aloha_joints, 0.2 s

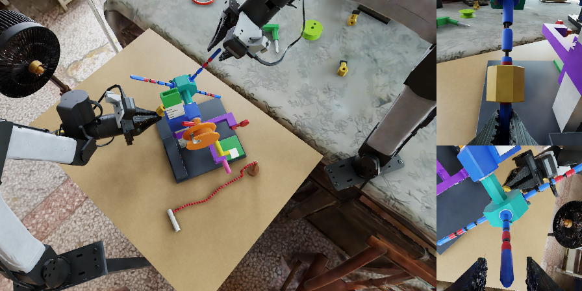R joints 30 100 97 -60 -39 -112, 294 -99 253, -2 73 -69, 48 61 63, 32. L joints -28 116 42 51 58 20, 288 76 78, 1 -98 -20, -100 -1 2, 8. Camera -83 15 709, 36 -10 -93, -32 -95 -2
[-0.497, 2.025, 0.730, 0.882, 1.021, 0.348, 0.08, 0.530, 1.737, 1.698, -1.054, -0.686, -1.954, 0.34]

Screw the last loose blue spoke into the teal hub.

[-0.492, 2.034, 0.736, 0.874, 1.034, 0.350, 0.05, 0.531, 1.731, 1.693, -1.054, -0.681, -1.942, 0.34]
